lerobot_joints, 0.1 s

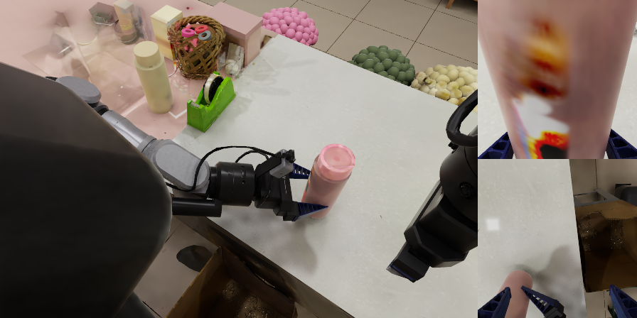R joints -117 -77 81 -92 -116 98 44, 372 -234 286, 0 -5 -100, -100 -1 0, 82. L joints -55 44 -76 -103 -41 30 -12, 472 -71 95, 69 -71 -17, -72 -70 0, 69. Camera 110 -165 716, 41 38 -83, 68 -74 0
{"right_j1.pos": -116.9, "right_j2.pos": -76.9, "right_j3.pos": 81.1, "right_j4.pos": -91.9, "right_j5.pos": -115.8, "right_j6.pos": 98.4, "right_j7.pos": 44.4, "right_grip.pos": 80, "left_j1.pos": -54.6, "left_j2.pos": 44.3, "left_j3.pos": -75.9, "left_j4.pos": -103.0, "left_j5.pos": -40.5, "left_j6.pos": 30.0, "left_j7.pos": -12.5, "left_grip.pos": 67}

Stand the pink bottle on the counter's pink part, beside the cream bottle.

{"right_j1.pos": -116.9, "right_j2.pos": -76.9, "right_j3.pos": 81.1, "right_j4.pos": -91.9, "right_j5.pos": -115.8, "right_j6.pos": 98.4, "right_j7.pos": 44.4, "right_grip.pos": 80, "left_j1.pos": -51.6, "left_j2.pos": 49.4, "left_j3.pos": -76.0, "left_j4.pos": -110.3, "left_j5.pos": -40.4, "left_j6.pos": 35.4, "left_j7.pos": -11.4, "left_grip.pos": 27}
